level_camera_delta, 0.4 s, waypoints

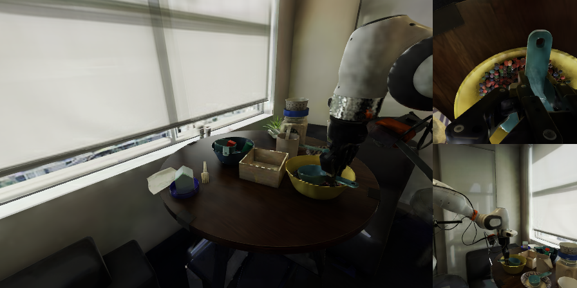R 289 285 399, -2 100 6, -87 1 -49, 22. Camera 350, -3 38 92, 100 8 0

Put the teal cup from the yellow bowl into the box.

R500414501500500500479
